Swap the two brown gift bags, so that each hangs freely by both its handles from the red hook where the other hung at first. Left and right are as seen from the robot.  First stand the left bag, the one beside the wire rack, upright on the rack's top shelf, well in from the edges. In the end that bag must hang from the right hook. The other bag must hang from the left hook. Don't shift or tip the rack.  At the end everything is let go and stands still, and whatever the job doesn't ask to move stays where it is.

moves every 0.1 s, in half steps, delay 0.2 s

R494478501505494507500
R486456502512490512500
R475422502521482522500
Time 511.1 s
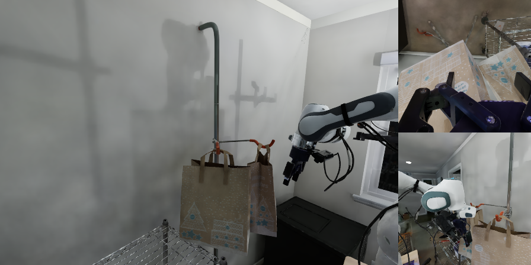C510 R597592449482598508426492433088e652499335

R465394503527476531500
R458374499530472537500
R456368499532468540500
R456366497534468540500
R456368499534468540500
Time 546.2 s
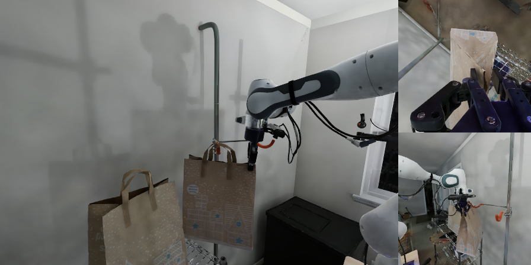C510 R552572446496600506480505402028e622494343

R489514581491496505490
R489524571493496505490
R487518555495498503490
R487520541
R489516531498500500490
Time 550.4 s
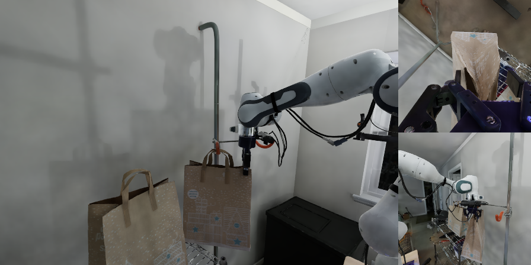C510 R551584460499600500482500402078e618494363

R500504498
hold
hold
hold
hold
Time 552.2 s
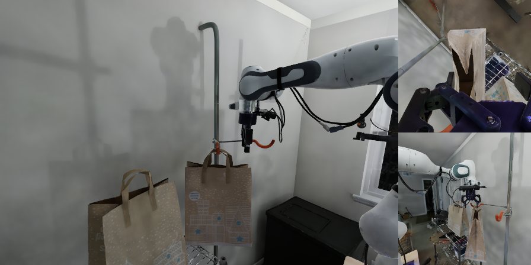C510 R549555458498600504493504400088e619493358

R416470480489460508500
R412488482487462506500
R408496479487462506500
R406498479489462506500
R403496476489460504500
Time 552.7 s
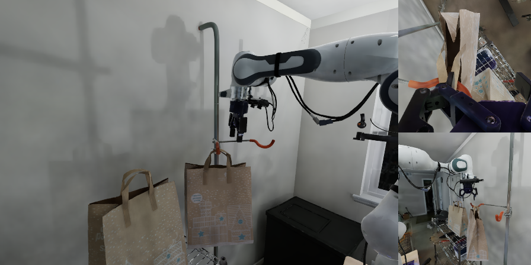C510 R534546451494600502519503402088e617494362

R401496474489458504500
R406494477491460505500
R406498479491460503500
R408502481493460503500
R413506486493462503500
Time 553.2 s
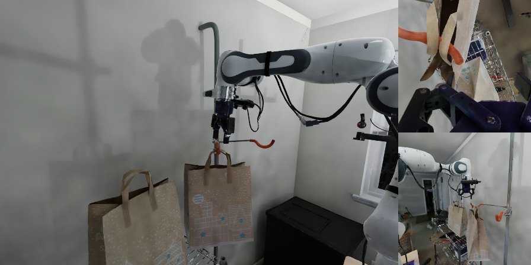C510 R517546444491600498541502409088e613495368

R413514486496466501500
R413520488496472499500
R413524488498476498500
R411530488498478498500
R409536487500482500500
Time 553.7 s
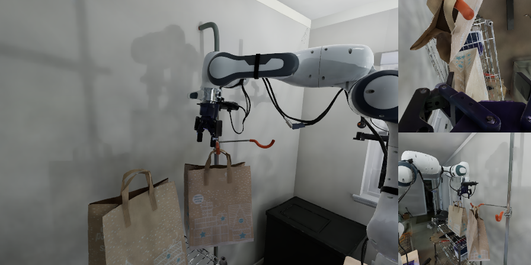C510 R504548438492600497556502417088e607498374

R411538488500484500500
R409540489500486500500
R402542490502488502500
R402540492502488502500
R404542493499490504500
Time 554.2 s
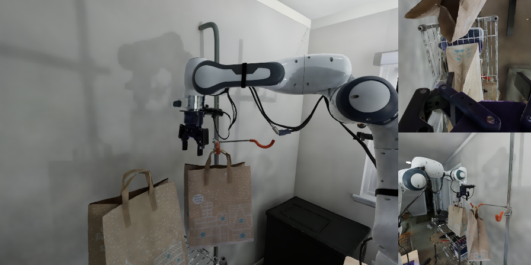C510 R489556431496600499567502426088e599503380

R410538494499490504500
R417534499499492504500
R427528502499494504500
R440520507
R450516508497498504500
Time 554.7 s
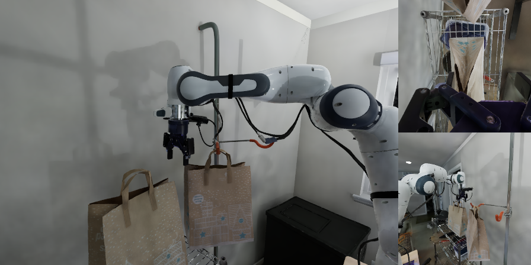C510 R476564427497600501573503432088e590508384

R456512511
R462512510
R466512511498500502500
R468512509
R470512509498500502500
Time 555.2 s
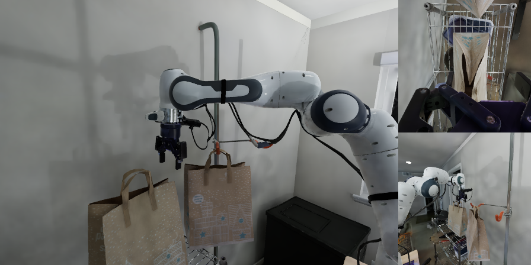C510 R471566425496600501575504434088e586512386

R470512507
R476512510
R482508513
R485506516
R487504516
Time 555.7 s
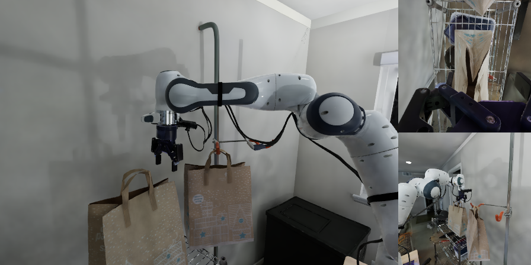C510 R468567424496600502576504435088e584513386

R489504517
R490506515
R492506513
R495504507
hold
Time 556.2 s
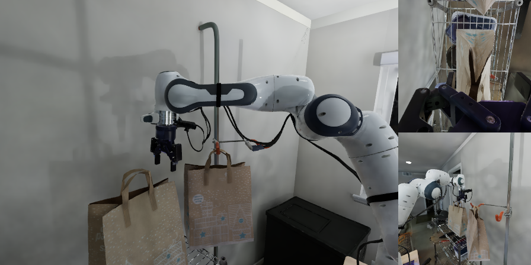C510 R466568426495600501575505434088e582515387

hold
R502496498
R502496498
R504498499
hold
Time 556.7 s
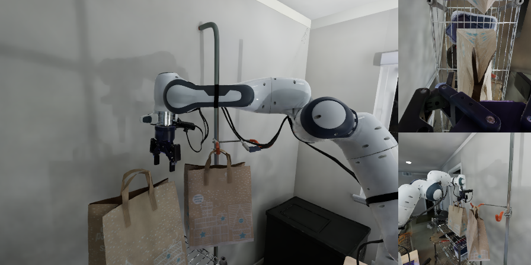C510 R466568426495600500575504434088e581516388

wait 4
R508530501
R512560504
R513580506
R511590510
R509582508
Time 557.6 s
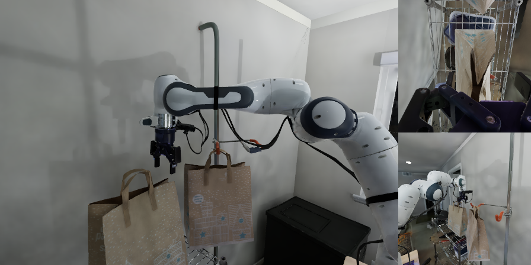C510 R466572426497600500575502434088e581516388

R507574505
R506548503503502505460
R504524503503502505460
R504508503503502505460
R503498505503502505460
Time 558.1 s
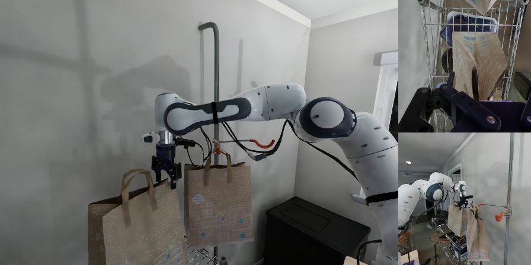C510 R467587427498600499575501434076e582516390

R503498505503502505460
R503498505503502505460
R503500505501502504460
R504502503502500502460
R502502500500500502468
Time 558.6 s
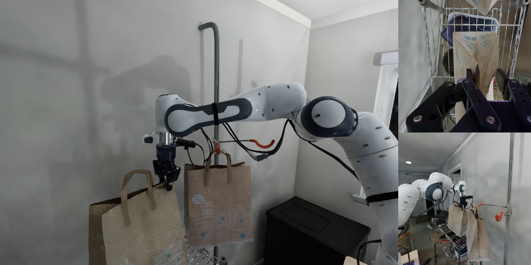C510 R467586427497600500575503434036e583515389

R500502498500500502469
R499500496498500502469
R498500498
R496500497
R496500497
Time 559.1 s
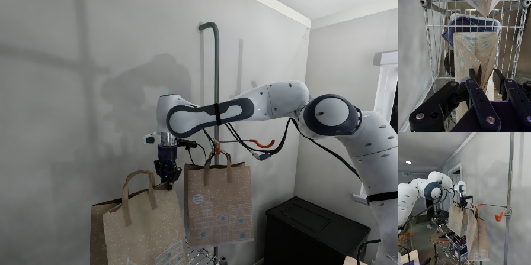C510 R468586427496600502575504434032e585514389

R496500497
R499476496498500498490
R503452496
R514424486499498496490
R530402476499498494490
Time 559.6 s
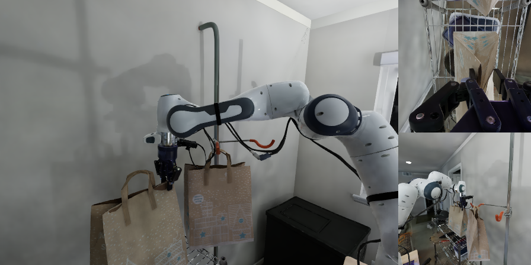C510 R468586428495600501574504433032e585513388

R538400468499498494490
R543408462499496494490
R533438471499496494490
R523466481497496493490
R516488490497496493490
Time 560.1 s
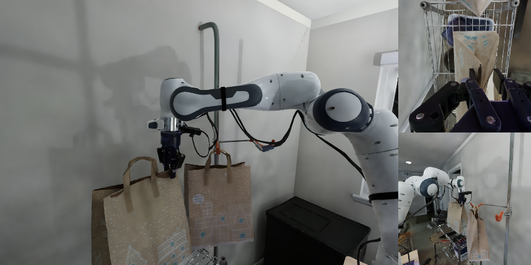C510 R472572424496600501573504432032e588510385

R511500496497496495490
R509500495497496495490
R507500497497496495490
R505498497497496495490
R502496498
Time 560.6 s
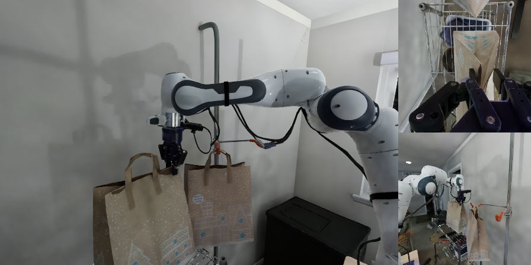C510 R474569423497600501574503432032e589508384

R496494499
R494494501
R492496501
R493500503
R496502501
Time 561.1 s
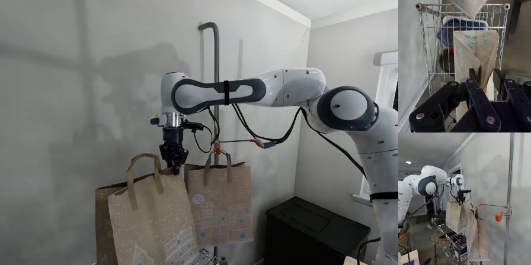C510 R475568422498600500575501433032e589509384

hold
hold
hold
hold
hold
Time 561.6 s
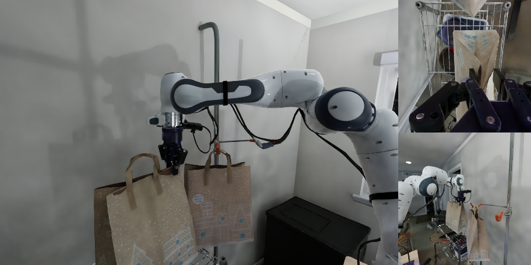C510 R474569422498600499575501434032e590508383

R530498493
R555498485
R585498475
R604498470
R610500469
R614504470506502503490
R616508470508502503490
R616512474508502503490
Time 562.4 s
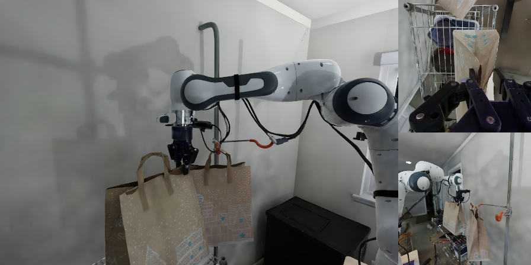C510 R487567417500600496576497434032e599502377

R615512476508504503490
R617512478507504505490
R615512480507504505490
R614510482507504505490
R614510482507504507490
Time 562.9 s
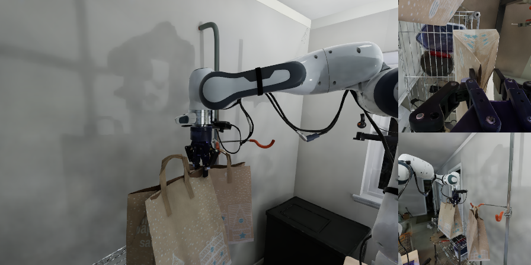C510 R504566411501600495576496435032e611495361

R610510481507504507490
R610510481507506507490
R613510480507506507490
R611510479507504507490
R612508482507504507490
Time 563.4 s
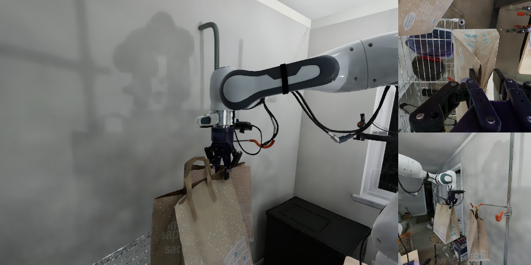C510 R520566406501600495576496435032e621494347

R614508484505504507490
R614508484503504507490e582528416
R615508490501504506490e579530426
R614508494501504506490
R611510500
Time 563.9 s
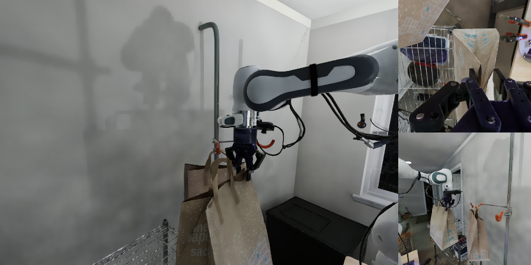C510 R540566404501600497576498435032e633497332

R608510509501502504490
R606512519
R605512527502498502490
R603512541
R601512551
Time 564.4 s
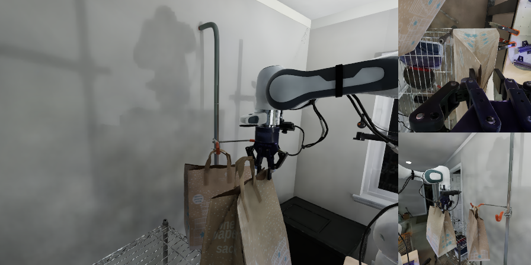C510 R555565406499600496576498435032e641500324

R596510556
R591510563502500500490
R587510567e514500504
R582510568502498500490e510498512
R578512571
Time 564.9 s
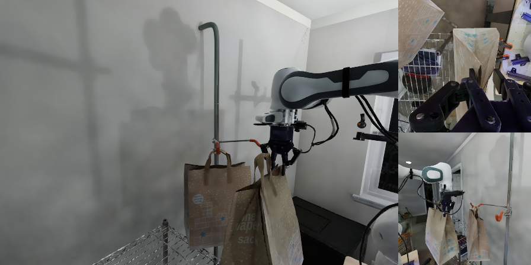C510 R572565417498600496577499436032e644501323

R575512575
R568510580502498498490
R565508585
R564506591
R562506591504498501490
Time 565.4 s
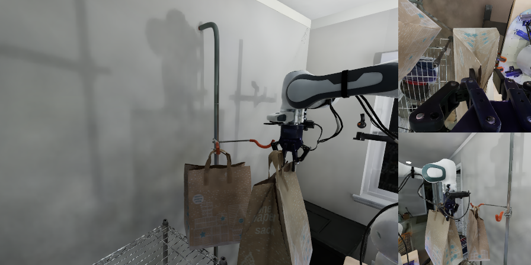C510 R585566428499600495578498437032e644500326

R564504593
R564504593
R564504593506498501490
R561506597
R559506599
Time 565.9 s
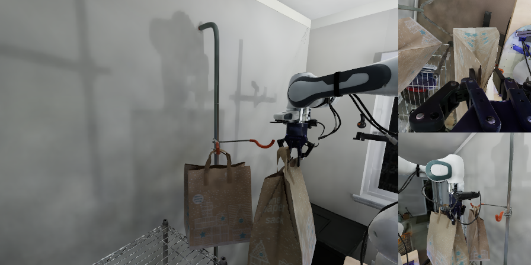C510 R597565442498600495579498438032e641497333

R557506598504498499490
R553506602504496499490
R550506605504494499490
R546506607504492499490
R543508610502490498490
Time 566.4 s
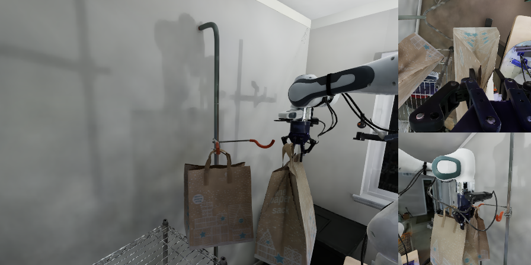C510 R605565455498600496580499440032e638495342

R540508614502490498490
R537508613502490498490
R530508614504490499490
R526508616504488499490
R520506615504490501490
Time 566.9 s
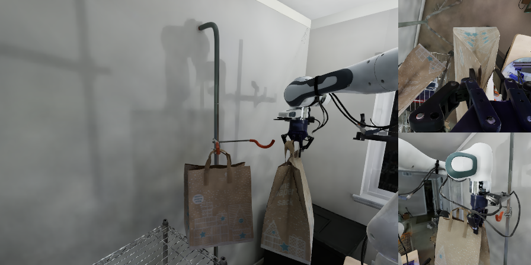C510 R612566471499600496584499445032e633493356

R520506615504490503490
R520506617502490502490
R520506615502490502490
R521506611502490502490
R518506600500492502490
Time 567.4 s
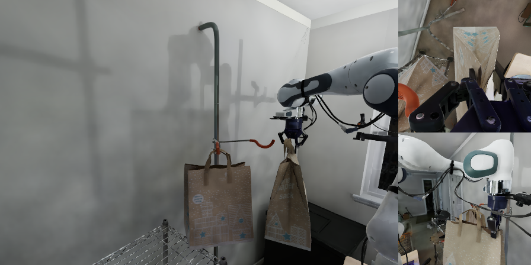C510 R616566490500600497588498453032e628495372

R519504586500492502490
R517502572497494504490
R514500553
R513498545497498504490
R512498536
